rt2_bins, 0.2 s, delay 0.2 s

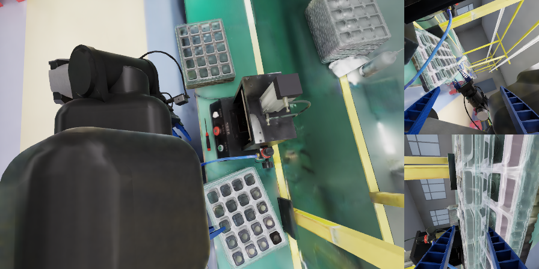R 184 -214 103, 93 24 -27, -26 -7 -96, 48. L 85 137 209, 52 -85 11, -32 -8 94, 102. Camera 142 3 923, 2 19 -98, 99 -12 0

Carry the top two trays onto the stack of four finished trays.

0 126 127 127 128 128 128 140 128 128 128 128 128 128 1
